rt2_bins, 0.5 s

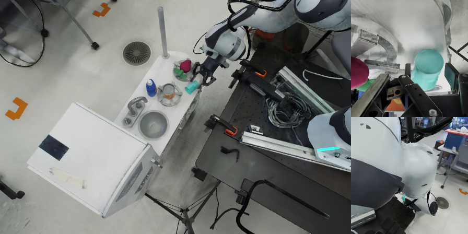R 525 -77 31, 19 68 -70, -96 27 0, 52. Camera 355 393 1060, 15 -24 -96, -84 -53 0

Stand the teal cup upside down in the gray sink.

0 128 128 128 128 128 128 102
